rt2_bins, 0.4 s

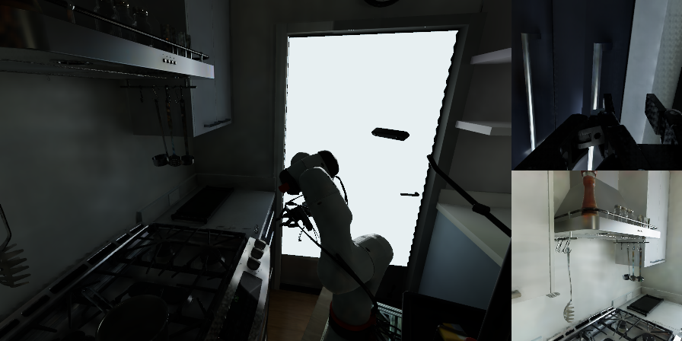R 466 -482 1, 80 27 -54, 49 23 84, 37. Camera -59 660 694, 49 -82 -30, -86 -51 0

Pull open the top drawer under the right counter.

0 132 121 110 135 126 125 149
